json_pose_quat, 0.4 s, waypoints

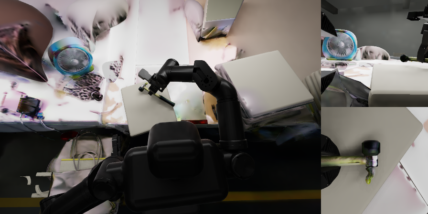R 506 50 81, 20 23 -95, 77 -63 1, 18. L 220 291 96, 100 4 0, 0 0 -100, 59. Camera 13 43 1080, 35 -4 -94, -11 -99 0
{"right": {"position": [0.506, 0.050, 0.081], "rotation": [0.063, -0.893, -0.424, -0.140], "gripper": 0.018}, "left": {"position": [0.220, 0.291, 0.096], "rotation": [0.508, -0.512, 0.490, -0.489], "gripper": 0.059}}

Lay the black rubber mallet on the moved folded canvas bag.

{"right": {"position": [0.511, 0.057, 0.066], "rotation": [0.063, -0.893, -0.423, -0.144], "gripper": 0.000}, "left": {"rotation": [0.508, -0.513, 0.490, -0.489], "gripper": 0.060}}
